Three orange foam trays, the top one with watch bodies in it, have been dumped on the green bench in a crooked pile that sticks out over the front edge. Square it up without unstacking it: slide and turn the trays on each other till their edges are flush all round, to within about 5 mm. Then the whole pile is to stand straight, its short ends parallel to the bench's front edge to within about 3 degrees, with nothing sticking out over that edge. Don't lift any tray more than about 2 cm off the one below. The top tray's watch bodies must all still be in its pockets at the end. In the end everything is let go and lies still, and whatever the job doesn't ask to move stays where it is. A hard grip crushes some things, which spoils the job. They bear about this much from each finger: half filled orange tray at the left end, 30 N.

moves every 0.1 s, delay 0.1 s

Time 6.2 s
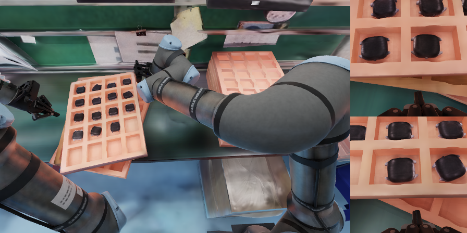C557 R464666381457590490478500597000 L368669360543590510522500403000

R485514498 L516516506
R486511498 L515513505
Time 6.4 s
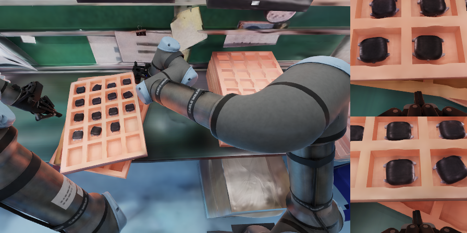C557 R463668381457590490478500597000 L370671360543590510522500403000

R487507498 L514510504
R490504498 L511507503
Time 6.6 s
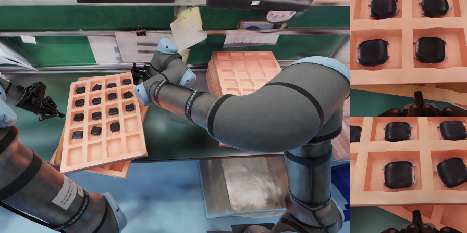C557 R461669381457590490478500597000 L371672361543590510522500403000

R492502499 L509505502
R494501499 L506503501
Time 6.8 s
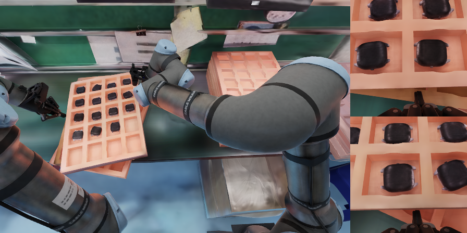C557 R460670381457590490478500597000 L373673362543590510522500403000

R496500499 L505502500
R496498499 L503500500
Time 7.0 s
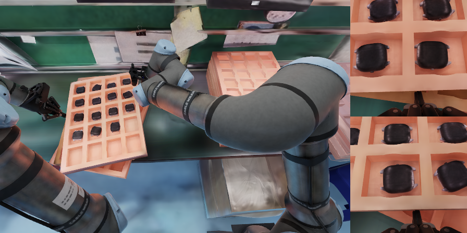C557 R460670381457590490478500597000 L373673362543590510522500403000

R496496498 L503497499
R496494499 L502495501
R496492499 L502493502
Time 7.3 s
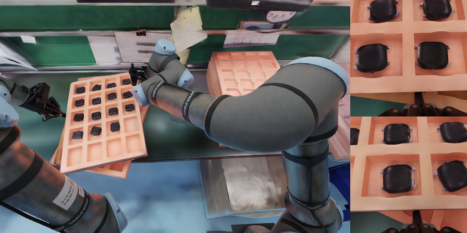C557 R460670381458590490478500598000 L373673362543590510522500403000

R494492499500502501500 L499493507500502500500
R493493500500504501500 L497494513500504500500
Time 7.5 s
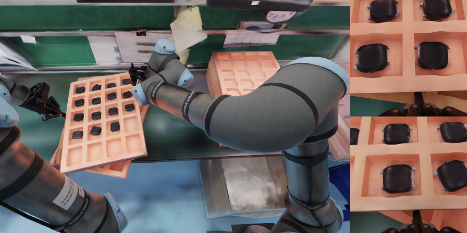C557 R460670381458590490478500598000 L373673362543590510522500403000

R490494500500506501500 L493496520500506500500
R488494501500508501500 L491499526500508499500
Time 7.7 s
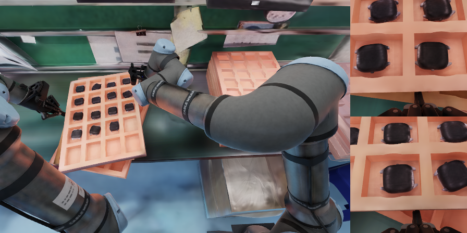C557 R459669381458590491480501598000 L372672364542590509521500402000

R487496501500509501500 L489500529499509499500
R486496501500509501500 L489500531500510499500
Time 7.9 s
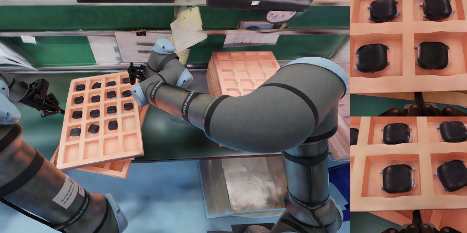C557 R458669382457590492484501599000 L370672367543590508517500402000

R487497501500508501500 L490500528500509499500
R488497500501507501500 L492500525500508499500
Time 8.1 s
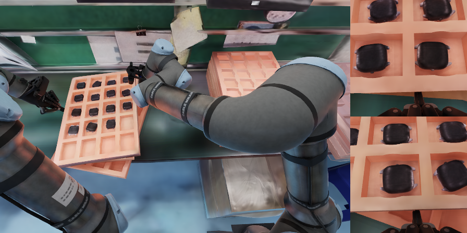C557 R457668382457590494488501599000 L369672371543590506513500401000

R491498499500505500500 L495500519500506499500
R492498499500504500500 L498500513499504500500
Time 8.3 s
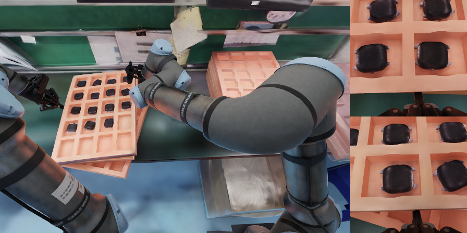C557 R456668382457590495490500599000 L368672373543590505511500401000

R494498498 L500500508
R495498498 L501500504
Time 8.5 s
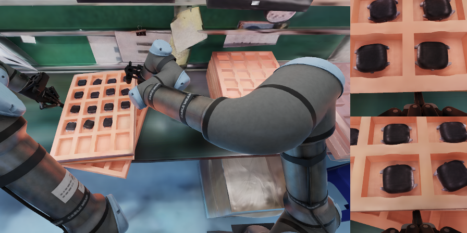C557 R455668382457590496492500600000 L367672375543590504509500400000

R496498499 L502500502
R496498499 L503500500
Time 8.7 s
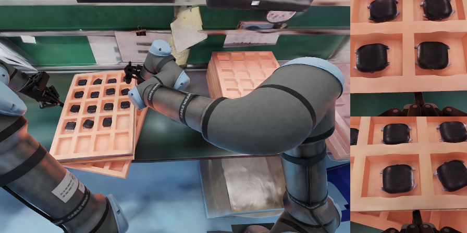C557 R455668382457590496493501600000 L367672376543590503508500400000

R497498499 L503500500
R497498498 L503500500
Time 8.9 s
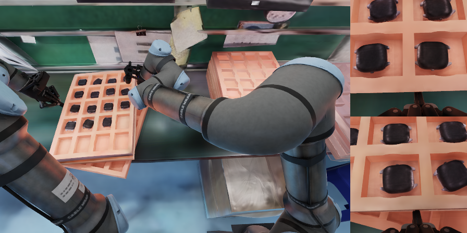C557 R455669382457590496493501600000 L367672376543590503508500400000

R497498498 L503500500
R497498498 L503500500
R497498498 L503500500
R498499497 L504501500500501499500
R498500497 L503503500
R498502497 L503505500
R498502498 L503505500
R498502498 L502506500
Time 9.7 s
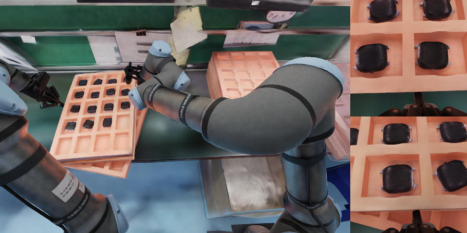C557 R455669382457590496493501600000 L367672376543590503508500400000

R498502498 L502505500
R498502498 L503504500
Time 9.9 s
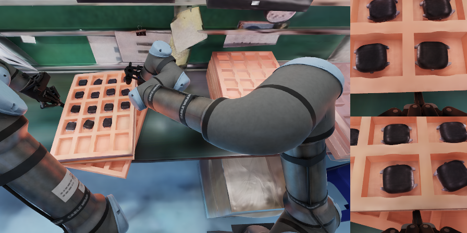C557 R455669382457590497493500600000 L367673376543590503507500400000

R500503498 L501503500
R503503498 L499502499
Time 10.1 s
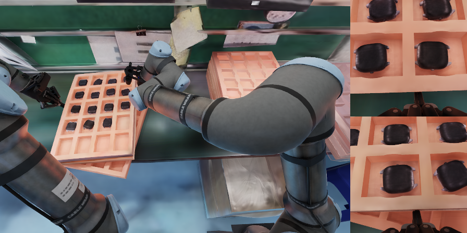C557 R455669382457590497493500600000 L367673376543590503507500400000

R505504498 L496502499
R508504498 L493502498
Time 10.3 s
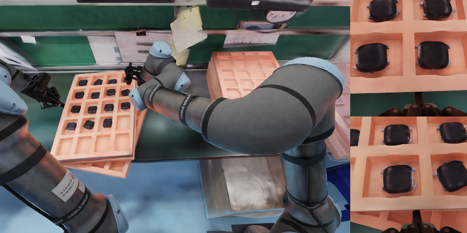C557 R455670382456590497493500600000 L367674376543590503507500400000

R510512496 L491509495
R511518495 L490517493
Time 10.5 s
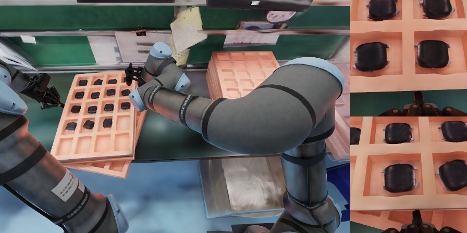C557 R456671381457590496492500600000 L366674376543590503507500400000

R509522494 L493522492
R505524494 L497525492
